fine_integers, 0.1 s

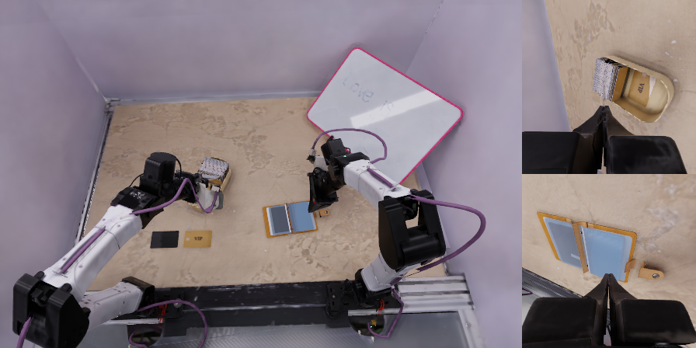R 259 -182 50, 6 38 -92, 10 -92 -37, 0. L 316 144 159, 48 -57 -67, -76 11 -64, 0. Camera -86 -27 938, 47 0 -88, -4 -100 -2
25869,-18184,5040,-27477,-1275,-1160,0,31603,14432,15911,-16230,22911,-12535,46

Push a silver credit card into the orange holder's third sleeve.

25891,-18184,5051,-27466,-1282,-1178,0,29811,12652,14415,-20681,22007,-12527,0
